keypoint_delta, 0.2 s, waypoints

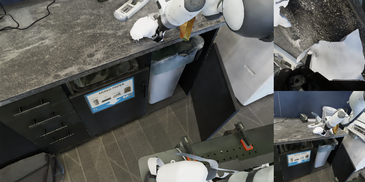R 91 630 727, -24 80 55, -28 49 -83, 85. Camera 685, 0 85 52, 100 0 0

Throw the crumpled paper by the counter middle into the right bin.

R493510509485522463507480528
